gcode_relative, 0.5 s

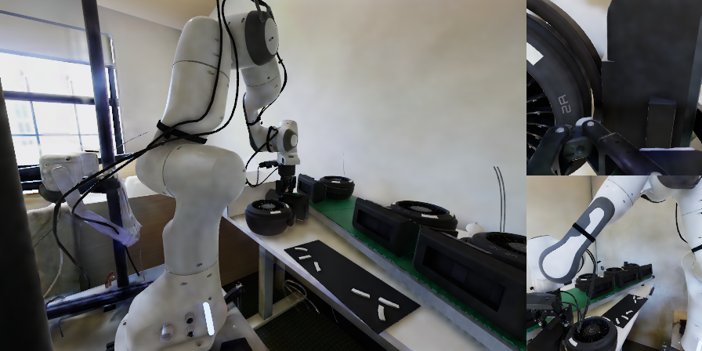R 469 312 87, 0 0 -100, 90 43 0, 78. Camera -75 -438 381, 48 85 -20, 87 -49 1

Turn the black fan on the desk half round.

G91 G1 X-5.2 Y-2.7 Z-9.6 A0.0 B0.0 C0.0 S67.2
